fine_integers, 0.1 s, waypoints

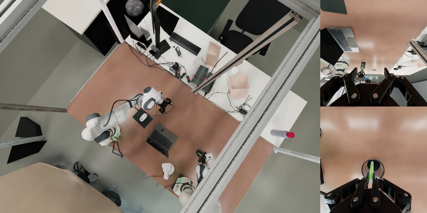R 382 -488 130, -2 0 -100, 100 3 -2, 14. L 569 142 354, 1 -65 -76, 100 2 0, 86. Camera 455 166 1528, 7 5 -100, 59 -81 0
38150,-48766,13005,-21851,-22451,200,1418,56879,14208,35413,17888,18350,-6579,8616

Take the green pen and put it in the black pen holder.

38313,-48765,12334,-21954,-22447,42,5,56845,14198,35424,17982,18379,-6489,8648
